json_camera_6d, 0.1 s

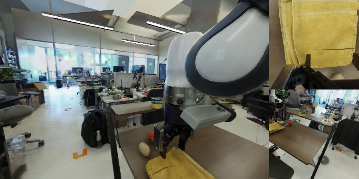R 122 202 324, -4 99 17, -91 4 -42, 76. Camera 340, 3 -98 -18
{"arm": {"position": [0.122, 0.202, 0.324], "rotation": [0.416, 0.168, -0.894, -0.909, 0.038, -0.415], "gripper": 0.076}}

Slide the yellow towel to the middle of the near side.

{"arm": {"position": [0.146, 0.228, 0.303], "rotation": [0.438, 0.171, -0.883, -0.899, 0.048, -0.436], "gripper": 0.076}}
